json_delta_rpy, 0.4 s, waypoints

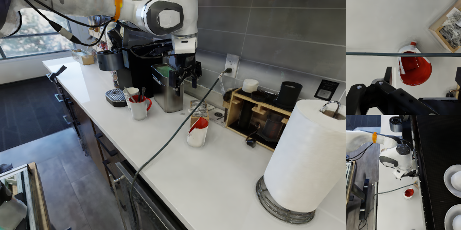R 691 -112 232, 7 -2 -100, 100 4 7, 88. Camera 249 -579 530, 53 66 -54, 78 -62 0

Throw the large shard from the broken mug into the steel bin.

{"arm": {"position": {"x": 1.3, "y": -36.9, "z": -20.0}, "rotation": {"roll": -0.7, "pitch": 1.0, "yaw": 0.9}}}
